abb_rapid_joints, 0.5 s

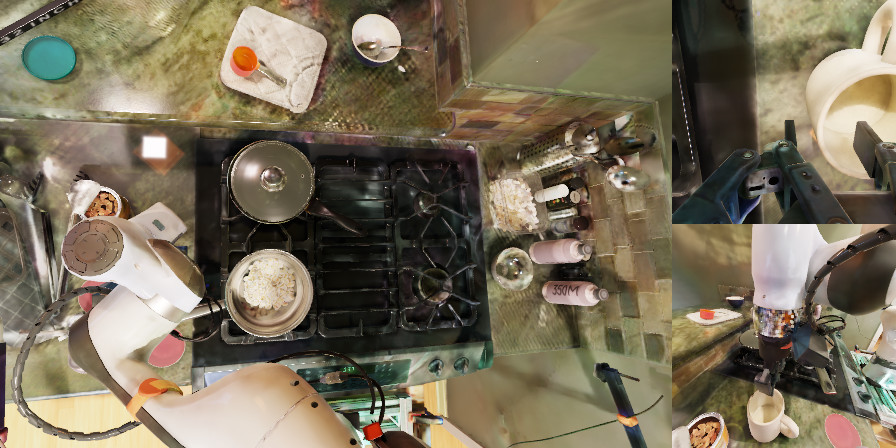R joints 15 18 27 -106 -11 125 46, 485 409 103, 0 1 -100, -1 100 1, 46. Camera 444 216 929, 13 -23 -96, -1 -97 23
MoveAbsJ [15.5,18.2,27.0,-105.9,-11.2,124.6,46.4], vmax, fine, tool0;
g_MoveTo 46.0;

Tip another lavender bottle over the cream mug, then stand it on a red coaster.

MoveAbsJ [9.0,3.8,26.4,-107.0,-0.4,113.5,32.7], vmax, fine, tool0;
g_MoveTo 89.3;
